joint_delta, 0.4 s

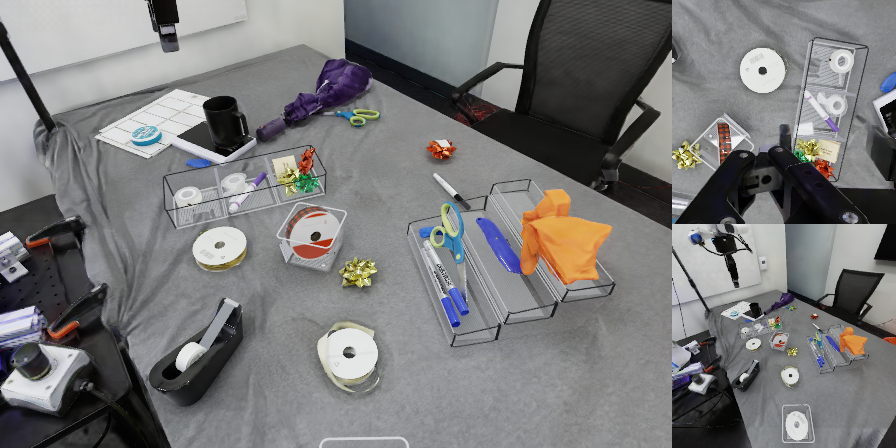R joints -1 -19 -13 -128 3 105 -6, 428 -84 394, -5 14 -99, 18 98 13, 60. Camera 268 -727 592, 41 62 -67, 81 -58 -4

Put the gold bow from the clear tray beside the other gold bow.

R507672556514508688804500
